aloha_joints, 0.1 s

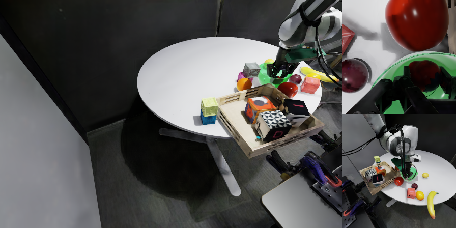R joints -18 36 0 -117 -2 151 4, 553 -184 46, -3 0 -100, 35 94 -2, 44. Camera 144 540 546, 66 -25 -71, -43 -90 -8
[-0.315, 0.630, -0.002, -2.034, -0.032, 2.632, 0.072, 0.50]

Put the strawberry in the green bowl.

[-0.336, 0.668, 0.012, -1.996, -0.012, 2.663, 0.036, 0.05]
